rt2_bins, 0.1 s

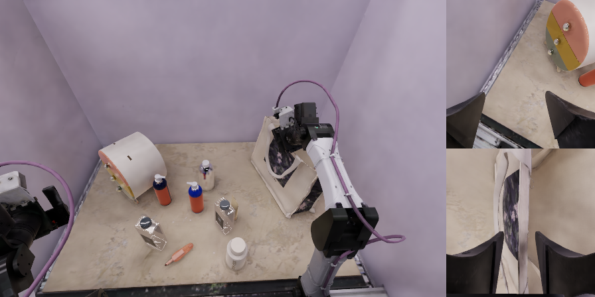R 467 -315 273, 69 5 -72, 30 -93 22, 45. L 190 409 328, 80 42 -43, 47 -88 0, 87. Camera -86 -33 839, 70 -5 -71, -5 -100 2

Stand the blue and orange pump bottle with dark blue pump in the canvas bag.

0 128 128 128 128 128 127 255 128 128 128 128 128 128 0
